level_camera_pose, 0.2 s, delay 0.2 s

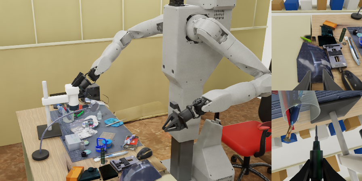R -423 740 1906, -67 58 -46, 38 -26 -89, 18. L 144 693 1359, -84 42 -34, -38 0 93, 18. Camera 908, 0 34 94, 100 0 0
R394685727433558454538474411018 L536673590416542466462500593018

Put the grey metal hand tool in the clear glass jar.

R392686725432557454547486413006 L536673590416542466462500593017
